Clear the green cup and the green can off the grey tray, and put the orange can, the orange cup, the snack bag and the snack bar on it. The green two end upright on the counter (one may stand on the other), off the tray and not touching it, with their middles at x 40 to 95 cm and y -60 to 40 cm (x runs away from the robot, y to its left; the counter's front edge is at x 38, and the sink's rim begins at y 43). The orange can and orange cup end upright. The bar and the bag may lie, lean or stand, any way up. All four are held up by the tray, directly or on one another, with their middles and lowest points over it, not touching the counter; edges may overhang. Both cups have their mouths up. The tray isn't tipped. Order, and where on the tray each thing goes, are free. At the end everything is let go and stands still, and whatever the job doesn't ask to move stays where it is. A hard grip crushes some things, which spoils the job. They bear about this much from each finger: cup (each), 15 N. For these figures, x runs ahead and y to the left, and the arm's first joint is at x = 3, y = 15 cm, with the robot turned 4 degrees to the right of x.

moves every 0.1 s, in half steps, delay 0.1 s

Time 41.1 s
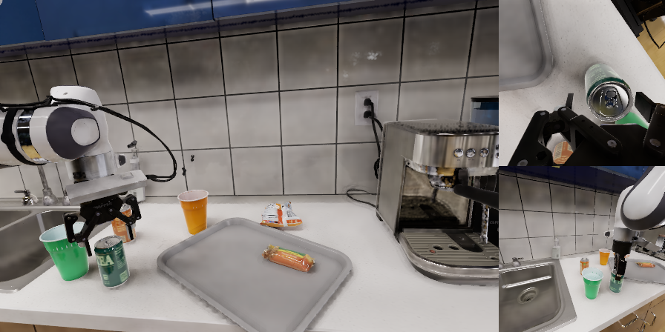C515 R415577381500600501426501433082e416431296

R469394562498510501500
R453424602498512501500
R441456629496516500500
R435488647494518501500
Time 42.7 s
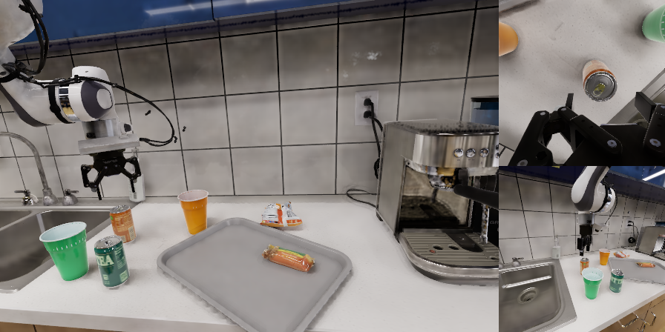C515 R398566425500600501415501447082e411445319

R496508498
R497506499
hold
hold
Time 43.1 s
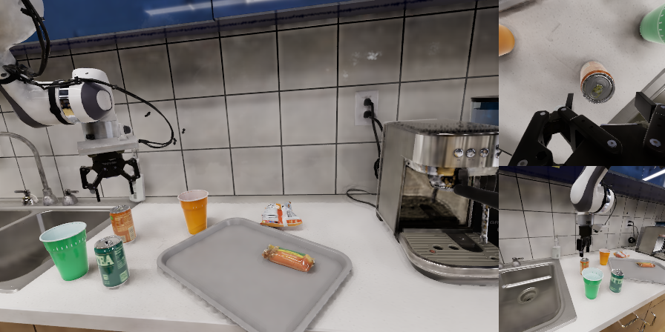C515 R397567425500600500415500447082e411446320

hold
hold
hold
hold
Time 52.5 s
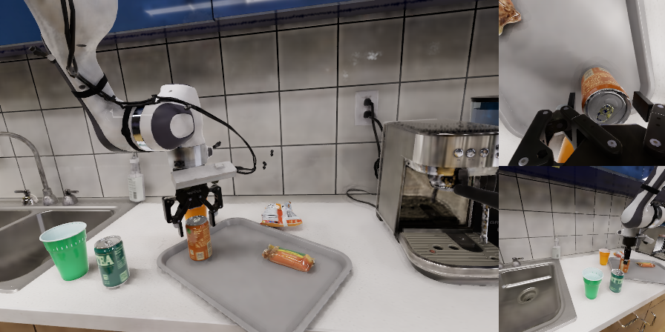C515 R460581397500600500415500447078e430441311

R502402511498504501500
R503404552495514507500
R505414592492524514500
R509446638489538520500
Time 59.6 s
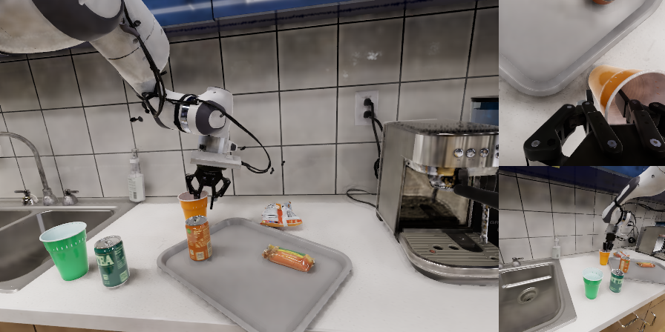C515 R457582436477597495405476479034e438469335

R499498498498500501476
R498498497498500501485
R499498498498500501494
hold
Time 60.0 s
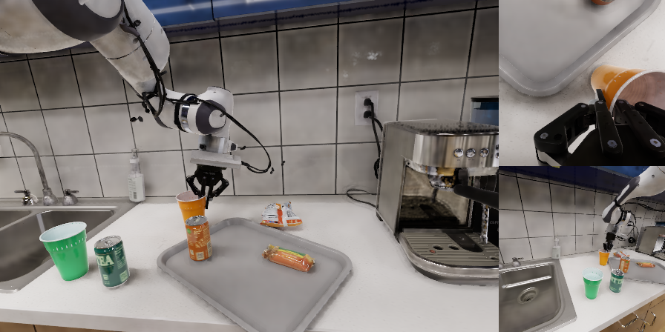C515 R457581436477597495405476479009e438469335

hold
hold
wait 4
R500500500499502505500
R499500498497502511500
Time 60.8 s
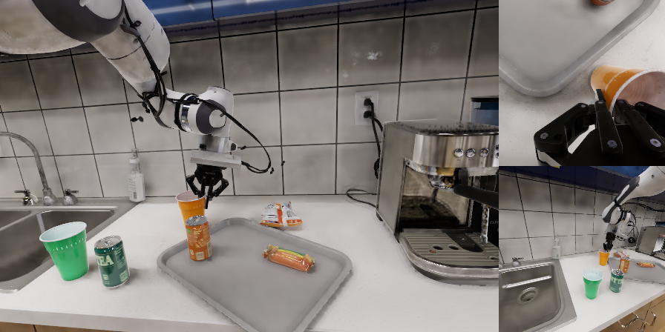C515 R457581436476597494405475479009e438469335

R495498499497502518500
R491496501497500523500
R485488502500498523500
R479482503499498522500
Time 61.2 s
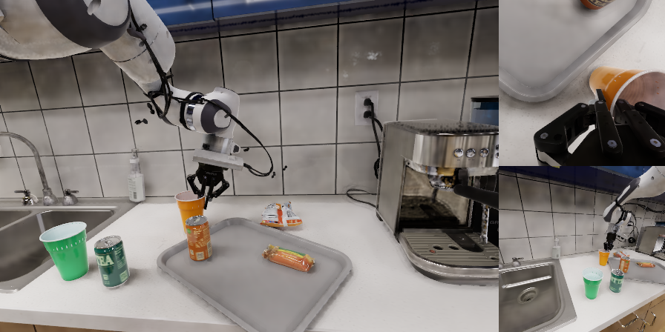C515 R456581435469595492407468482009e440471335

R476468502501498513500
R476454502502498508500
R480444502505498497500
R483432498506498490500
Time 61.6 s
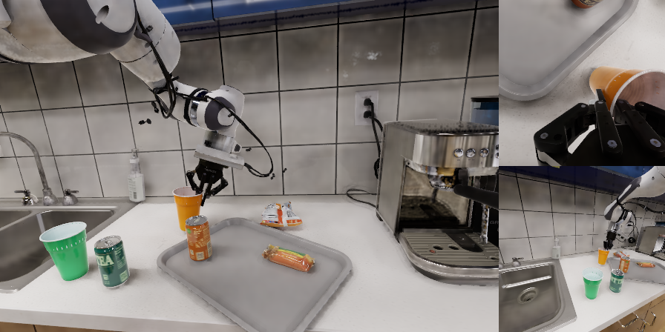C515 R454577436464593491409463481009e441471335

R488436491505498485500
R491446484502500483500
R497466479500500484500
R503484477499502487500
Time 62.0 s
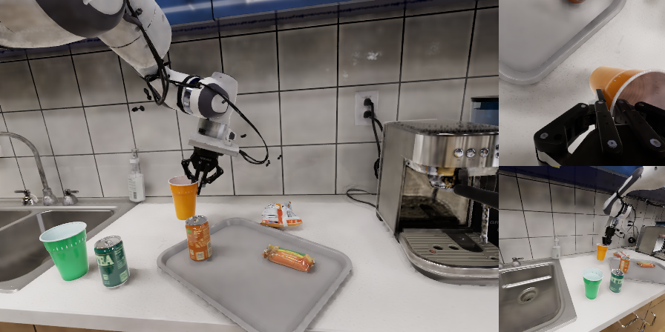C515 R451569438466594493408466479009e439467334

R507496480500502488500
R508500482501502490500
R510500485501502490500
R506498487501502490500
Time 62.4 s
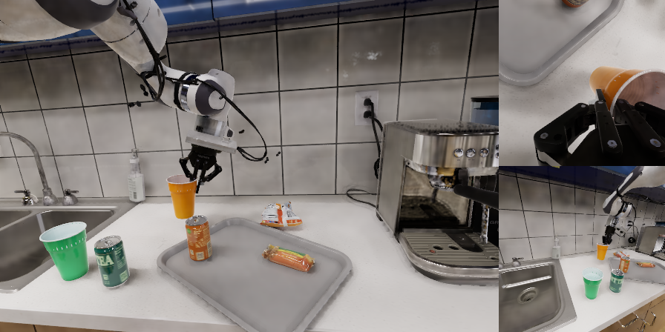C515 R452568437468595493408467480009e438465333

R504498486500502493500
R498500485
R496506486
R498510489
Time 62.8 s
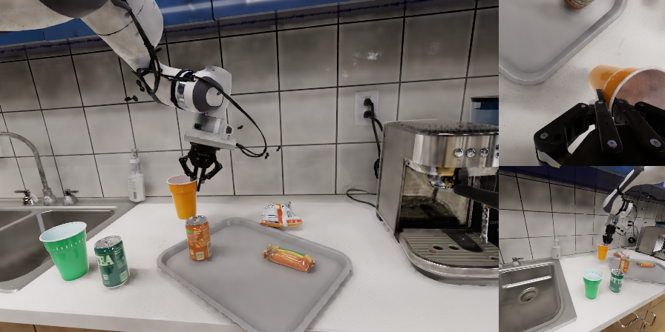C515 R452567436471596494407470480009e437463331

R500510496
R501506502
R502502503
R501500506
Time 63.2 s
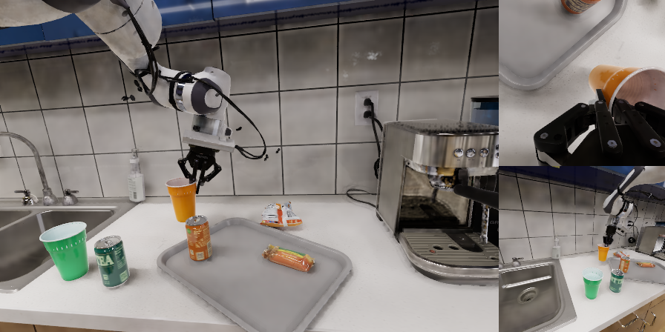C515 R452568434471596493406470480009e437462331

R501500506
R501500506
R501500506
R501500506
R501500506
R500500504
R500502504
R501504502
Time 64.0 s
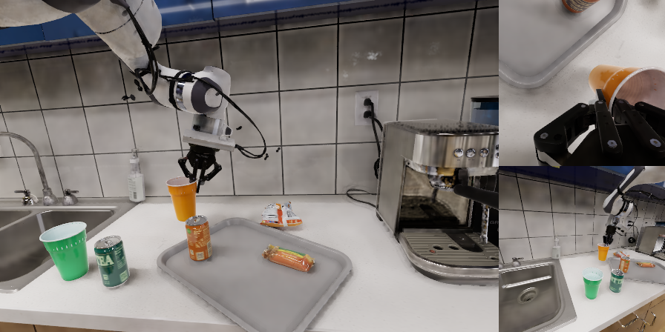C515 R452567435471596494406471480009e437462331

R501504502
R500504500
hold
hold
hold
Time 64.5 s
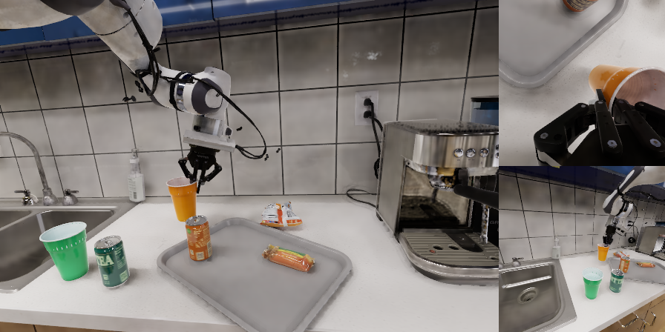C515 R452568435471596494406471480009e437463331

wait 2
R514494492498496501500
R530492487498492501500
R560486476498478501500
R585484467500466500500
R615488456501448502500
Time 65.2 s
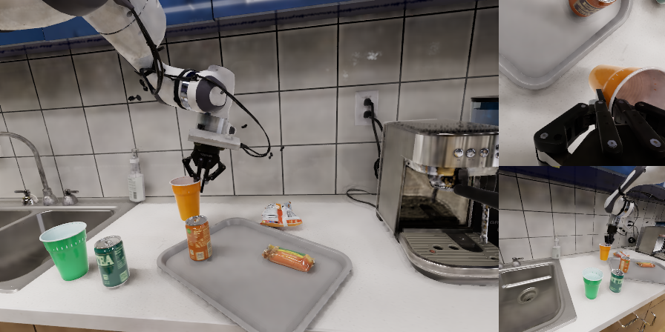C515 R459566433472596491408471475009e440464331

R636494451501436502500
R631520454501434502500
R618542461501436502500
R577566478499448503500
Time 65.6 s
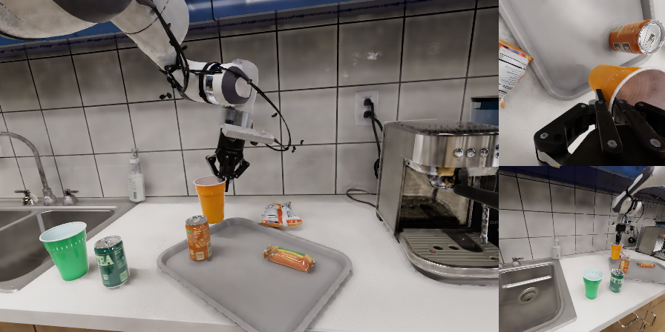C515 R477566425476596485417471453009e446467331

R542580489499458503500
R514572501499472503500
R501558506501482502500
R499532510503488501500
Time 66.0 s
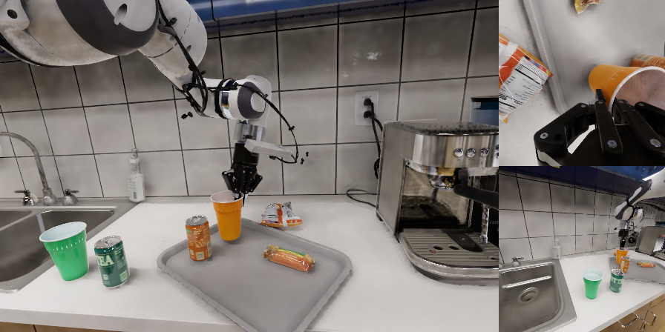C515 R485577422478595479426470440009e450474333

R498512513504490500500
R498500513504492500500
R497498511504492500500
R496500509504494500500
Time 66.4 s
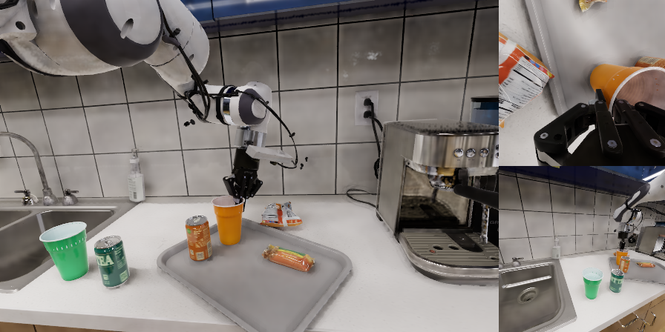C515 R485579422478595479427469439009e450477334

R497502506504494500500
R497502506503494501500
R499502505
R500502504
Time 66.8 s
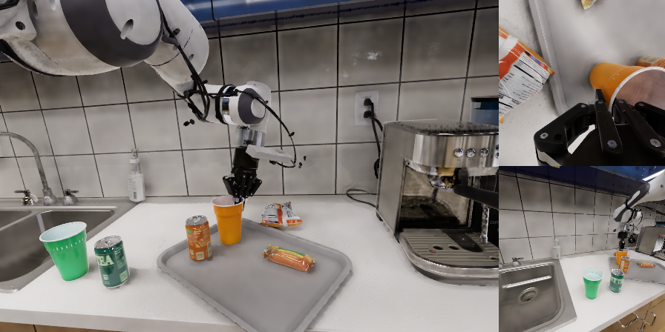C515 R484579423478595479429470436009e450477334

R502502503
hold
hold
hold
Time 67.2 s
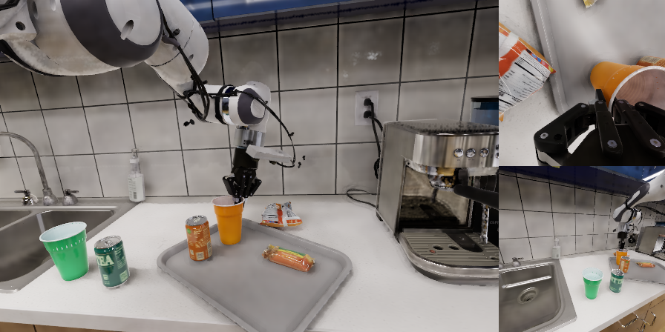C515 R484579423478595480429470436009e450477334

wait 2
R500500500500500500540
R500500500500500500540
R500500500500500500540
R502498499500500500540
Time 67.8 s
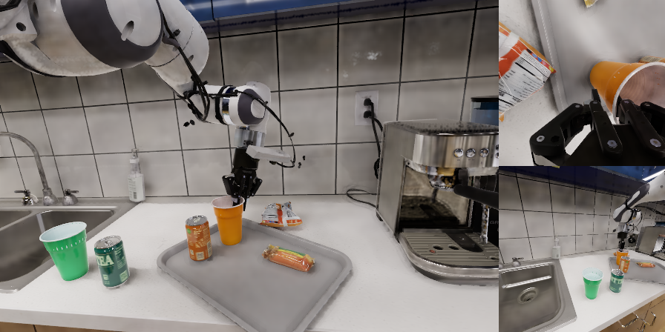C515 R484579423478595480429470436024e450477334

R504478502500500500540
R507460505500500500540
R512426509500500500540
R516398507498502501534
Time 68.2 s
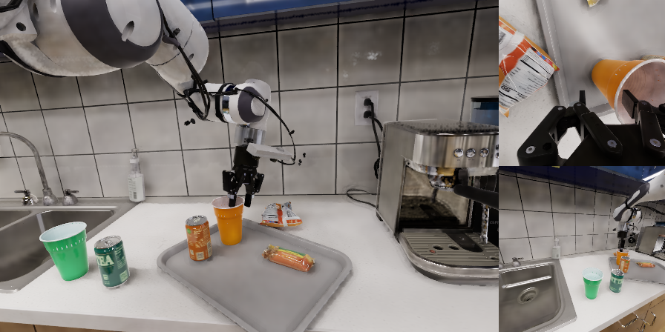C515 R486576426479596481429472435061e450477334

R530404515501512502525
R541420522507524500517
R560468539518548499509
R572512553527568498500
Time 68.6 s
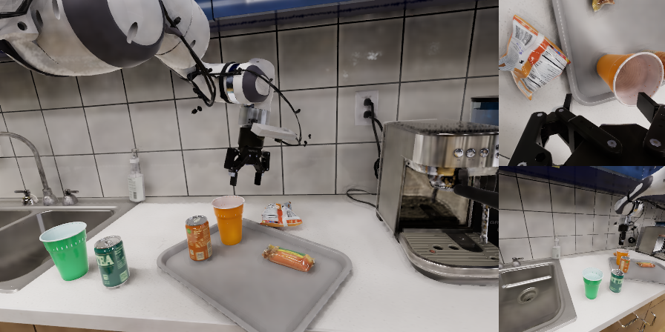C515 R491565430481597486425476438087e451477333

R577546564536584495500
R579568563539592491500
R570576556534592487500
R563576549529588486500
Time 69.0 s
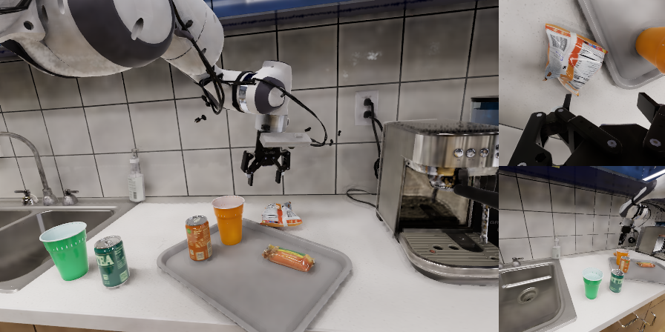C515 R505571441486598512406491467087e455478332

R548562539522570490500
R537550532514554492500
R522530517508534498500
R512512509504522500500
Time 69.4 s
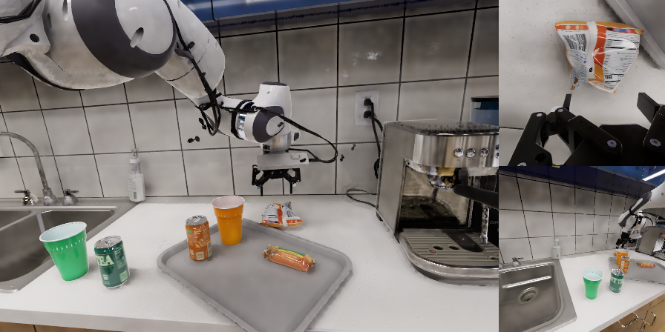C515 R514581447500597525400500497087e454481333

R505500504504514502500
R502494503502512503500
R499494503502510503500
R498496501502508503500
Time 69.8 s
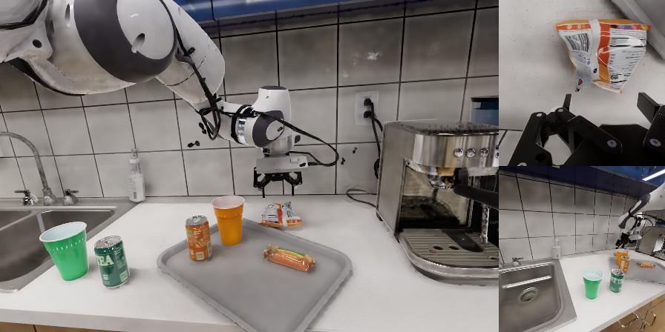C515 R515582448502596527400501502087e454482334

R497498499501506502500
hold
hold
hold
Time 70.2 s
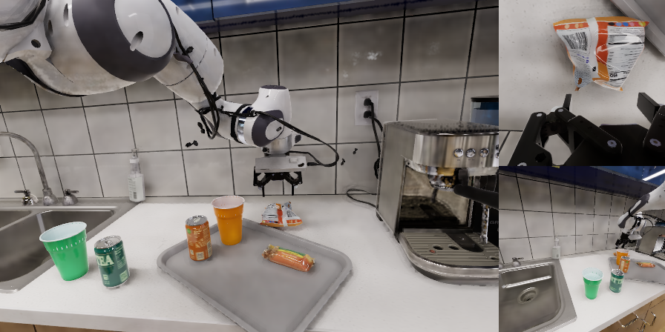C515 R515581448501596527400500505087e453482334

hold
R498500497
R498502497
R498502497
R498500497
hold
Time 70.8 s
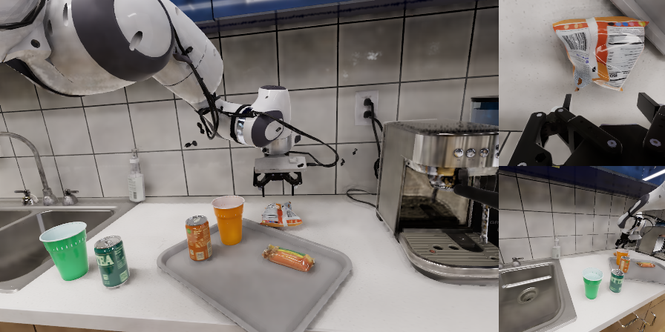C515 R515582448502596527400500505087e453482334

hold
R499496498
R499496498
R499496498
R499496498
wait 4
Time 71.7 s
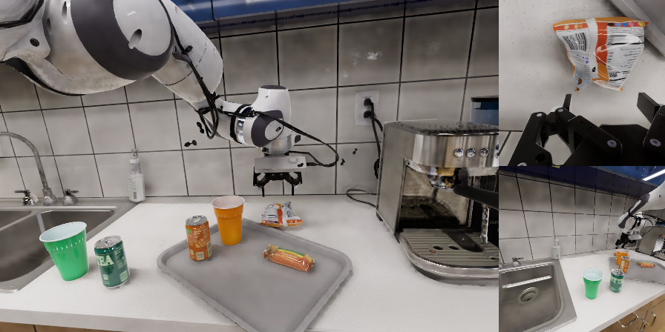C515 R515581448502596527400500505087e453482334

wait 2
R498508501
R498512501
R498516501
R499520503
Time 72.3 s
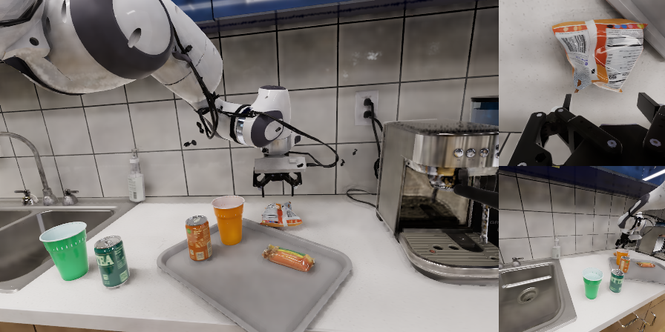C515 R515582448501596527400500505087e453482334

R500522504
R501522506502502499500
R502524508
R503528510
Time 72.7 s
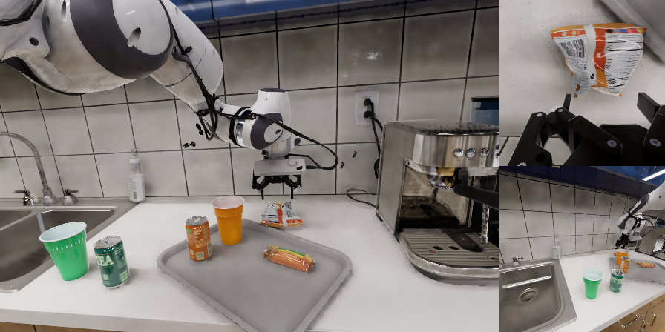C515 R514584447501596526400500505087e453482334

R504528511
R504530511
R505532513
R504530514
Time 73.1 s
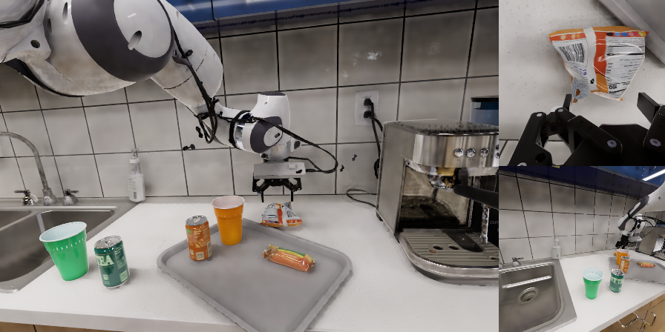C515 R514586446502597526400500506087e453483335

R505530516
R505530516
R505528516
R506530518
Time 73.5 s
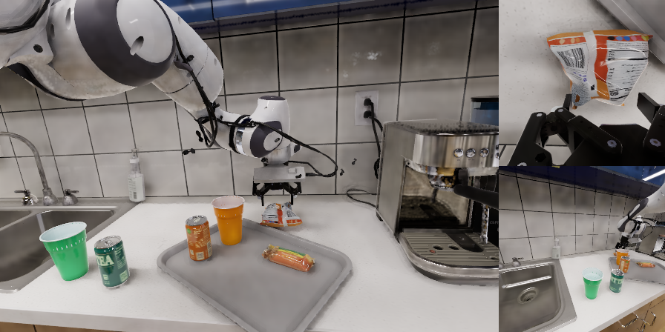C515 R514589446502597526400500506087e453484335

R506530518
R507528519
R507528519
R507530519
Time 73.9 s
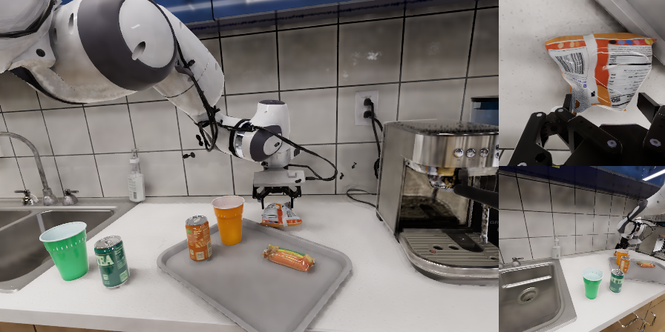C515 R514591445502597526400500506087e453485335

R505530520
R506526522
R506520522
R506516522
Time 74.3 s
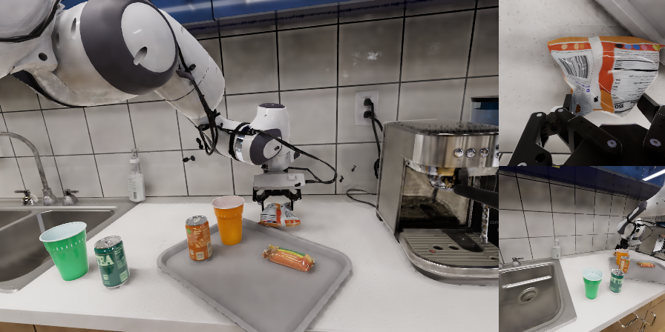C515 R514593445502597526400500506087e453486336

R508514521
R507514519
R507514519
R507510519
